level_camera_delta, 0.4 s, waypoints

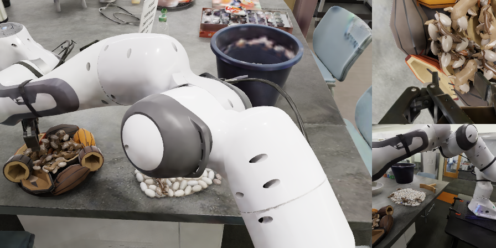R -403 626 659, -13 99 11, 31 15 -94, 54. Camera 717, 1 65 76, 100 -1 0

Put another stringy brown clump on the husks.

R556465476503500500501
